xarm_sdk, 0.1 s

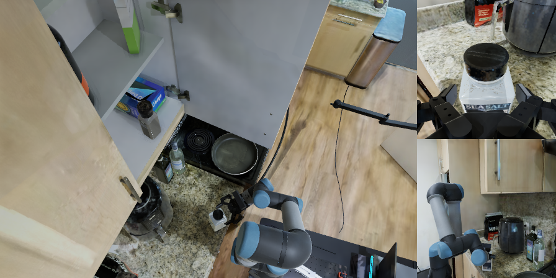R 328 -51 118, 42 75 -50, 87 -49 0, 85. Camera 152 326 1603, 29 -42 -86, -82 -57 0
arm.set_servo_cartesian([328.2, -51.0, 118.0, -179.9, -59.8, 60.7])
arm.set_gripper_position(848)

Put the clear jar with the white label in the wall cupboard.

arm.set_servo_cartesian([337.4, -34.2, 108.7, -179.8, -59.9, 60.6])
arm.set_gripper_position(849)
